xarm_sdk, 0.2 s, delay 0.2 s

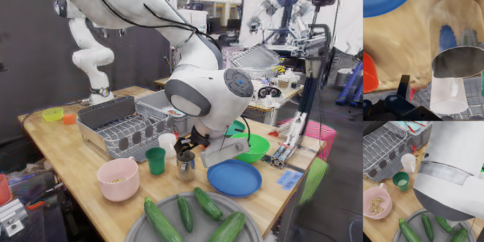R 595 -70 124, 11 58 -81, -99 17 -2, 89. Camera 245 -522 506, 51 74 -43, 81 -58 -4
arm.set_servo_cartesian([595.4, -70.3, 123.9, -178.7, 36.2, -98.8])
arm.set_gripper_position(847)

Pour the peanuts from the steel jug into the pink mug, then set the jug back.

arm.set_servo_cartesian([584.9, -52.9, 190.8, -180.1, 18.6, -99.9])
arm.set_gripper_position(848)
